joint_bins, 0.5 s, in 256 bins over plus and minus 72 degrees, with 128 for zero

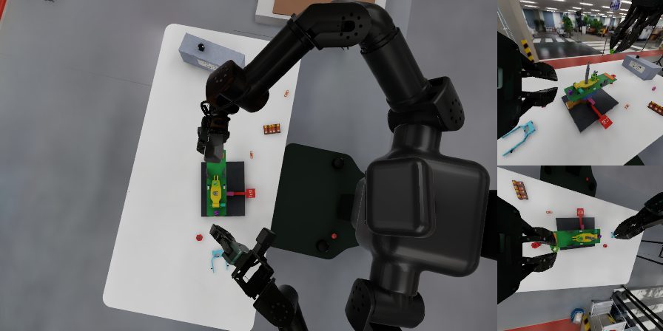R joints -127 -28 137 -97 -67 20 32, 525 -61 224, 16 38 -91, 97 11 21, 19. L joints -14 76 -39 -140 -20 32 -27, 449 183 168, 66 -39 -65, -63 18 -75, 18. Camera 368 57 1193, 2 -11 -99, -98 -22 1

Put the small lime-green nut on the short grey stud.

142 143 124 154 143 99 158 0 128 128 128 128 128 128 128 46
